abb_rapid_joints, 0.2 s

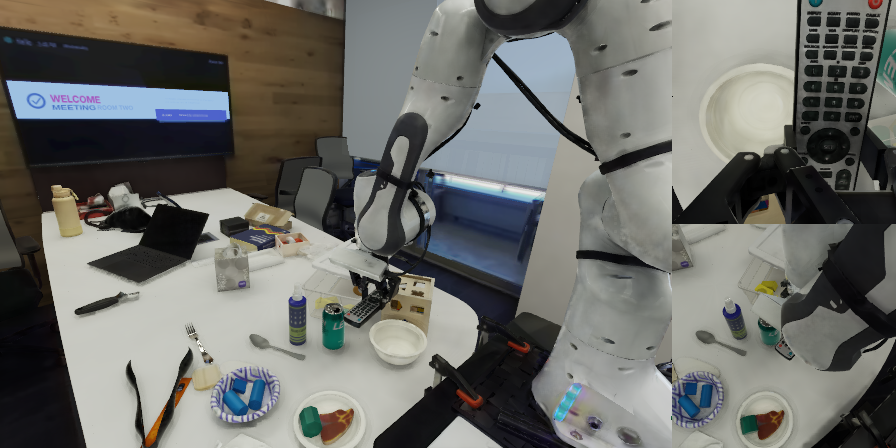R joints 33 21 -25 -147 4 167 83, 445 24 175, 3 -11 -99, 98 19 1, 49. Camera -35 584 637, 71 -63 -33, -66 -75 2
MoveAbsJ [33.1,21.5,-24.8,-147.4,4.2,166.9,83.4], vmax, fine, tool0;
g_MoveTo 48.8;

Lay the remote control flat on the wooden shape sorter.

MoveAbsJ [27.2,16.0,-25.8,-150.8,1.8,166.4,73.0], vmax, fine, tool0;
g_MoveTo 8.5;
